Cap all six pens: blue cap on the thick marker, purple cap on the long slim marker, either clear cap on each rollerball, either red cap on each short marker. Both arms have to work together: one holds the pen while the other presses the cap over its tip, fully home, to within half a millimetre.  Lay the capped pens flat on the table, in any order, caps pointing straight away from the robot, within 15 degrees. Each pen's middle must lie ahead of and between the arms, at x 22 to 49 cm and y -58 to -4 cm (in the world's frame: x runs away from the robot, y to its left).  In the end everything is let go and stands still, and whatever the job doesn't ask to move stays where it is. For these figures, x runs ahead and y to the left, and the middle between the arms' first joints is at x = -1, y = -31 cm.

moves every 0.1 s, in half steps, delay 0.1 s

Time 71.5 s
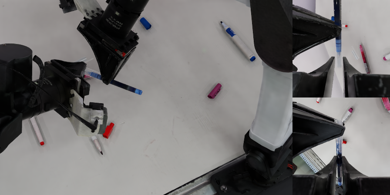C559 R476647347446578469531552579009 L471646353565545562480588458014

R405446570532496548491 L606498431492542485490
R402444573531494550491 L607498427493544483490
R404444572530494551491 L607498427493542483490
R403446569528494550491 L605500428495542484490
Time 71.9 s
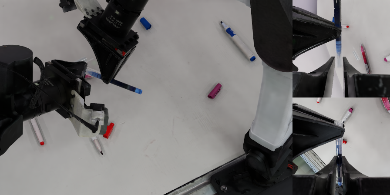C559 R476647347446578469531553579009 L471646353565543562480589459014

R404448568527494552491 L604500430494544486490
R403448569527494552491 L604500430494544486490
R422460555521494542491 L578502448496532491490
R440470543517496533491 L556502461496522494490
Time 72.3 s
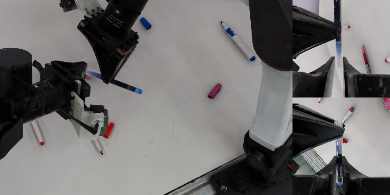C559 R476647347446578468531554578009 L471646353566541563482590461014

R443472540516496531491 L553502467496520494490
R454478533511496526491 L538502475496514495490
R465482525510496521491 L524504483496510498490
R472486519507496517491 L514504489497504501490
